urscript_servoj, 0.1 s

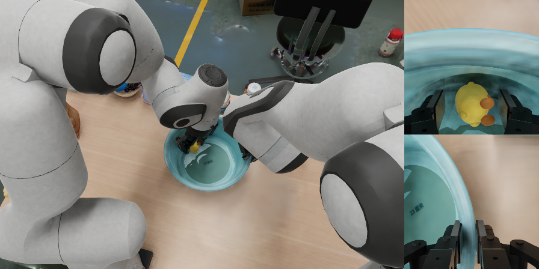R joints 49 4 -15 -155 59 163 -69, 362 -23 93, 5 32 -95, 4 -95 -32, 12. L joints 15 18 -27 -148 41 155 -146, 391 148 26, -4 15 -99, 78 -61 -12, 47. Camera -109 -14 968, 49 13 -86, 26 -97 0
servoj([0.8492, 0.0613, -0.2594, -2.6984, 1.0333, 2.8451, -1.2060]) # right
rq_move(220) # right
servoj([0.2703, 0.3142, -0.4743, -2.5865, 0.7132, 2.7019, -2.5483]) # left
rq_move(114) # left

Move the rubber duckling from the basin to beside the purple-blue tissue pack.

rq_move(255) # right
servoj([0.2701, 0.2970, -0.4773, -2.5955, 0.7123, 2.7010, -2.5493]) # left
rq_move(113) # left
